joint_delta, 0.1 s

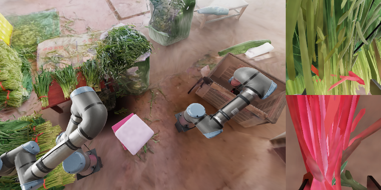R joints -167 -151 -84 -43 109 68, 99 -1090 32, 28 19 -94, -55 84 0, 88. L joints 14 -51 -144 -68 86 29, 86 706 387, 3 14 -99, 96 -27 0, 88. Camera -183 61 1347, 44 -19 -88, -39 -92 0

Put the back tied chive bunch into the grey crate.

R500500500500500500499 L495470465565500495499
